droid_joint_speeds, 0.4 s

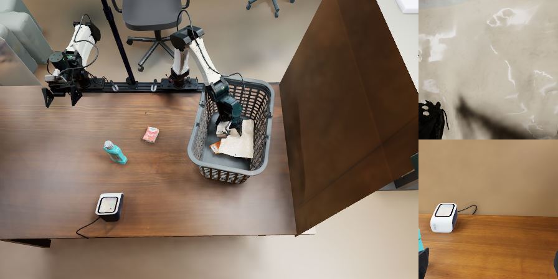R joints -4 0 1 1 -10 1, 246 -242 212, 100 9 1, 9 -100 -2, 104. L joints 40 102 61 -20 0 55, 323 519 82, 39 31 -87, -19 -90 -40, 75. Camera 919 392 1192, -45 1 -89, 0 100 1

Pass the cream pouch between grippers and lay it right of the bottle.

[0.00, 0.00, 0.00, 0.00, 0.00, 0.00, 0.00, -0.05, -0.15, 0.03, -0.12, -0.08, -0.01, 0.65]
